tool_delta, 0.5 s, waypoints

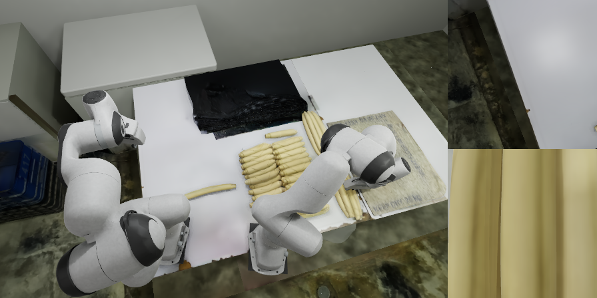R 663 1173 392, -42 90 -7, 89 43 14, 22. L -390 872 472, -3 100 -4, 99 3 -10, 78. Camera 1209, 2 89 46, 100 -2 0

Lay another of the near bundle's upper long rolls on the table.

R506451426500500500499
